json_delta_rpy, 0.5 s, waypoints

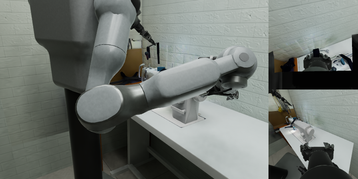R 292 -446 207, 74 33 -59, 40 -92 -1, 89. L 687 98 361, 57 -42 -70, -64 -76 -7, 40. Camera -482 -644 483, 75 58 -31, 61 -79 0

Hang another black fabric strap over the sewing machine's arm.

{"left": {"position": {"x": -60.3, "y": -184.4, "z": 11.0}, "rotation": {"roll": 0.2, "pitch": -0.1, "yaw": 1.4}, "grip": 0.42}}
